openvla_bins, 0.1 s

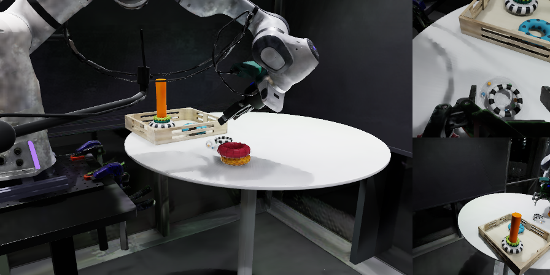R 64 -58 1170, -65 50 57, 54 -22 81, 84. Camera 359, 0 -96 -27

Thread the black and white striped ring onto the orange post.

128 128 128 128 128 128 241
